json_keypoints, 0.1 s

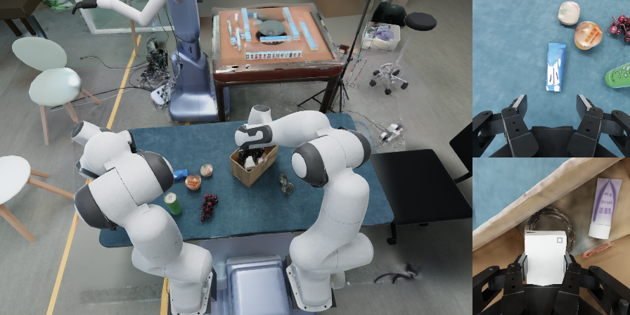R 506 -34 104, -16 15 -97, 20 -96 -18, 42. L 462 471 207, 14 -35 -92, -92 -38 0, 65. Camera -181 38 1169, 56 -1 -83, -5 -100 -2
{"right": {"points": [525.5, -52.4, 221.3, 499.5, -4.0, 110.1, 512.0, -64.1, 98.6]}, "left": {"points": [444.7, 513.5, 318.1, 422.6, 454.9, 207.3, 501.2, 487.2, 207.0]}}

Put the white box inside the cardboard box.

{"right": {"points": [523.9, -50.5, 179.7, 503.7, -21.8, 64.4, 508.2, -43.3, 60.4]}, "left": {"points": [444.6, 513.5, 317.9, 422.5, 454.8, 207.1, 501.2, 487.1, 206.9]}}
